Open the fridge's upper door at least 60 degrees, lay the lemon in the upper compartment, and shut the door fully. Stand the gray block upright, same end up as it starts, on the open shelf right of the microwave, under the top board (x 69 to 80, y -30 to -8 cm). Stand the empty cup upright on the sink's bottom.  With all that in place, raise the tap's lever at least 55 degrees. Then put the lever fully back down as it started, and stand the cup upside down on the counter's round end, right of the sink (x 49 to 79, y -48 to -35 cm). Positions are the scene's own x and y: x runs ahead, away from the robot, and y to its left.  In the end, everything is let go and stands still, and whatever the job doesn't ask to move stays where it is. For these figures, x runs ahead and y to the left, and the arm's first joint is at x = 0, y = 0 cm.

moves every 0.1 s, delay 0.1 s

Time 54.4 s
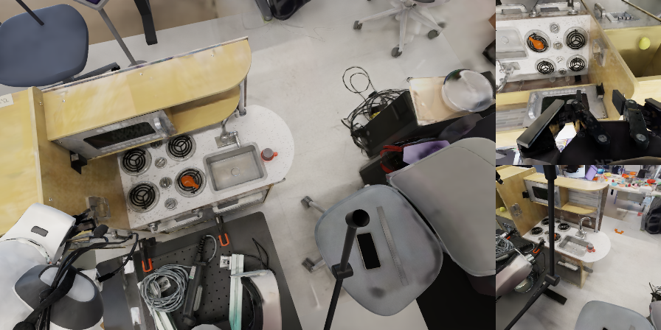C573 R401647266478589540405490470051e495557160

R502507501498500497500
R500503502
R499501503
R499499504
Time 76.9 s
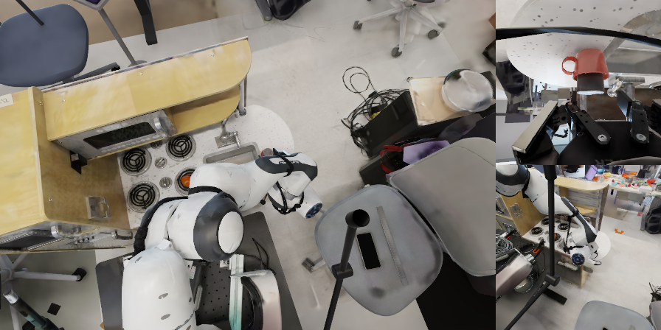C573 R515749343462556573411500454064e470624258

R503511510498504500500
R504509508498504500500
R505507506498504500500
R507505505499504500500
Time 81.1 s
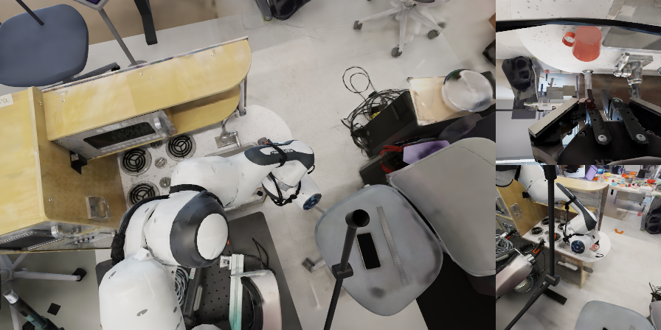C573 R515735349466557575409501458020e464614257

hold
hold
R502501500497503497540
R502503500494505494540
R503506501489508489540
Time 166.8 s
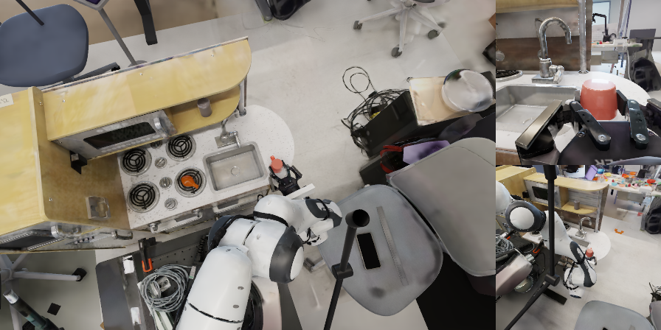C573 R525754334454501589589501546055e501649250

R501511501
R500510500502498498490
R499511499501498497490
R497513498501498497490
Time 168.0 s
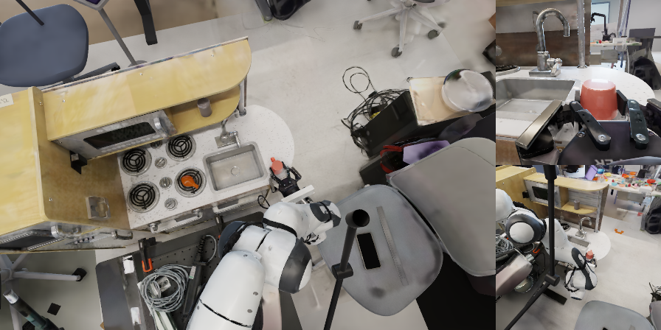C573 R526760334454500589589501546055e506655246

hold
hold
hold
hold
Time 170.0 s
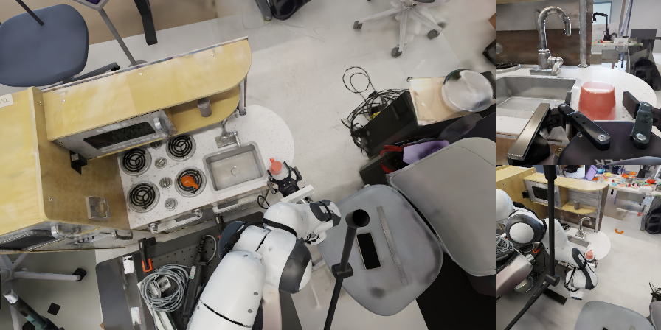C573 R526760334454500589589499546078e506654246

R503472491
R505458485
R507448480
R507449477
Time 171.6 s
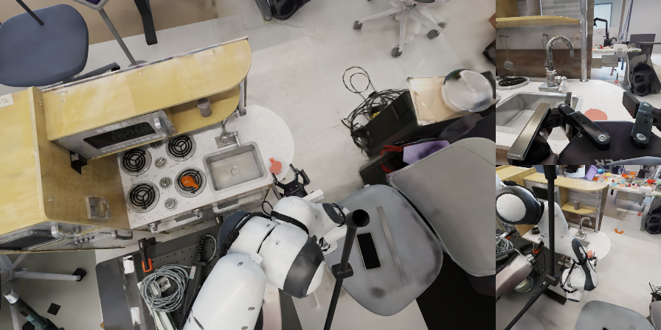C573 R529741326453500588588500547078e507634248

R502500501
R501500502
R500500502
R500501502
hold
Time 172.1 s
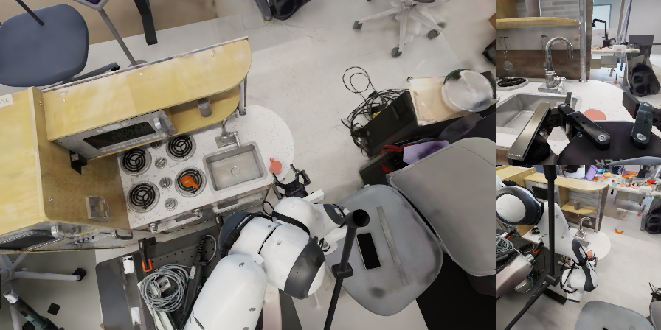C573 R529741326454500589589500546078e508634248

hold
hold
R501502500
R501502500
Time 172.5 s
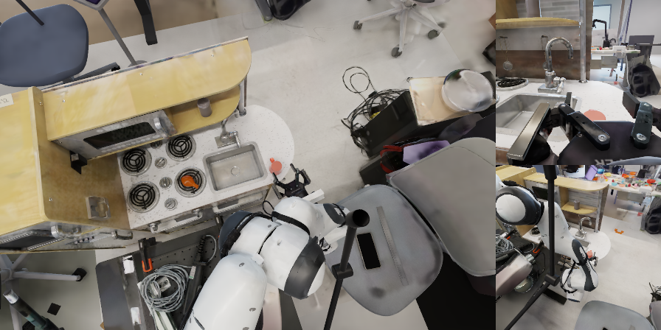C573 R529741326454499589589500546078e508634248

R501502500
R501502500
R500502500
R500502500
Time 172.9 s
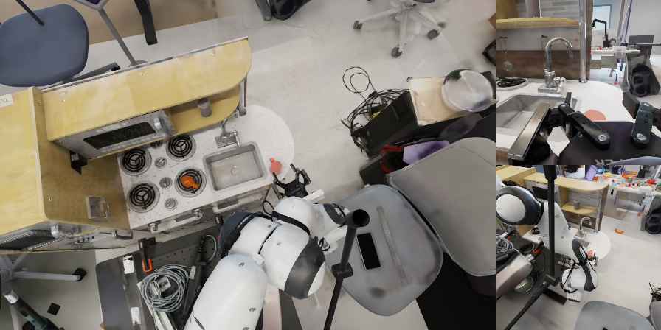C573 R529741326454499589589500546078e508634248

R500502500
R500502500
R500502500
R500502500
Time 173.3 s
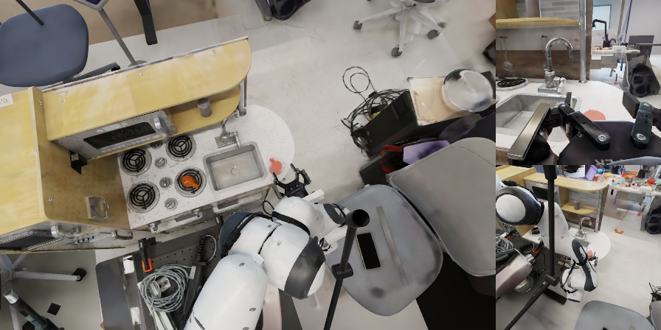C573 R529741326454499589589500546078e508634248

R500502500
done
